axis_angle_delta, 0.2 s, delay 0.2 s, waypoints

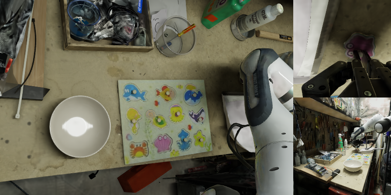R 629 -597 22, 11 -32 -94, 95 32 1, 11. Camera 444 203 715, 13 -48 -87, -6 -88 48

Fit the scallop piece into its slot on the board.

position: -3.6 6.3 3.0; rotation: 0.10 0.30 0.95 17.1; gripper: 0.0
